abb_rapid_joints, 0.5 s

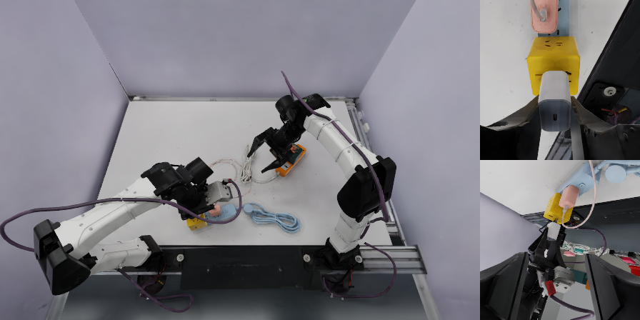R joints 25 106 103 -81 -32 69, 267 -51 216, -14 52 -84, -69 -66 -30, 58. L joints -47 69 60 -69 7 24, 128 161 133, 5 -22 -97, -95 -30 2, 28. Camera -112 12 853, 52 0 -86, -1 -100 0
T_ROB_R: MoveAbsJ [24.8,105.6,102.8,-80.5,-32.4,69.2], vmax, fine, tool0;
T_ROB_R: g_MoveTo 58.3;
T_ROB_L: MoveAbsJ [-47.1,69.1,59.5,-68.8,7.1,24.4], vmax, fine, tool0;
T_ROB_L: g_MoveTo 27.9;

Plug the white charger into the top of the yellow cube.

T_ROB_R: g_MoveTo 58.9;
T_ROB_L: MoveAbsJ [-47.3,69.0,57.6,-67.3,6.9,24.1], vmax, fine, tool0;
T_ROB_L: g_MoveTo 0.0;
